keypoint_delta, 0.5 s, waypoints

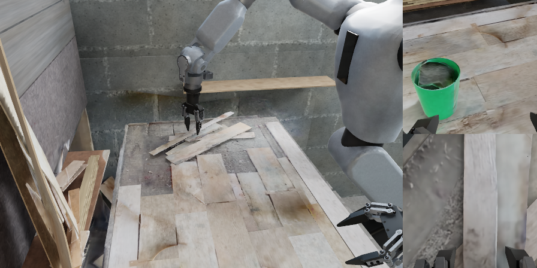R -30 622 1134, 0 100 0, 75 0 -66, 51. L 278 485 435, -80 58 17, 18 -3 98, 90. Camera 639, 0 49 87, 100 -1 0

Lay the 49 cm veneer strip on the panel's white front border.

R500500500522500481478500519 L499499500
